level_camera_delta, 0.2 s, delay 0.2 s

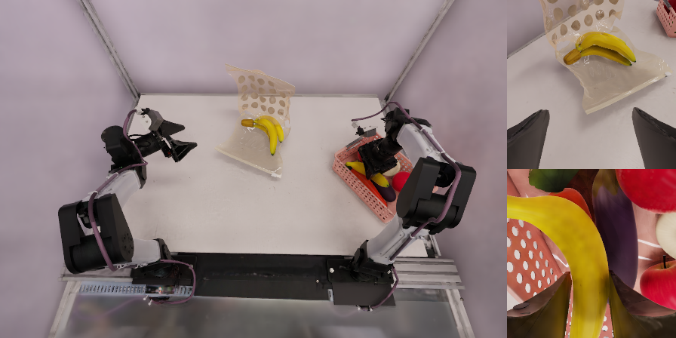R 410 762 421, -5 99 15, 93 -1 36, 33. L -215 622 487, 81 1 58, 58 -1 -81, 80. Camera 838, 0 87 50, 100 1 0

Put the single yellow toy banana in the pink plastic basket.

R501506497499501502515 L500500500500500500501
